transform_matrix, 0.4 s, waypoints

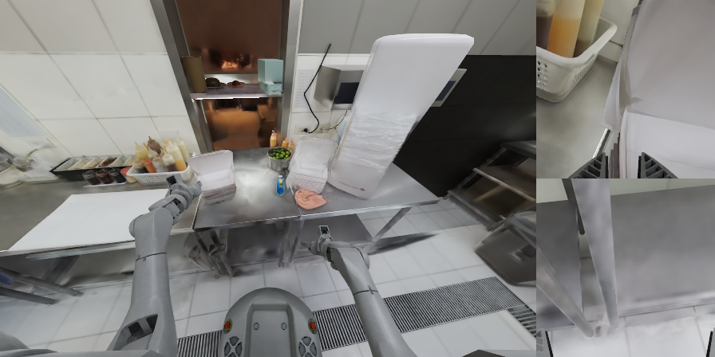R 452 -237 -133, 52 -2 -85, -1 -100 2, 119. L 639 396 135, 86 17 -48, 34 -88 31, 22. Camera 63 23 689, 75 -1 -66, 0 -100 1
right matrix: 0.854 -0.010 0.521 0.452 0.000 -1.000 -0.020 -0.237 0.521 0.017 -0.853 -0.133; gripper: 0.119
left matrix: 0.370 0.345 0.863 0.639 0.436 -0.885 0.167 0.396 0.821 0.314 -0.478 0.135; gripper: 0.022

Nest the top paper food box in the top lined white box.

right matrix: 0.854 -0.010 0.521 0.452 0.000 -1.000 -0.020 -0.237 0.521 0.017 -0.854 -0.133
left matrix: 0.373 0.339 0.863 0.651 0.429 -0.888 0.163 0.395 0.822 0.310 -0.477 0.125
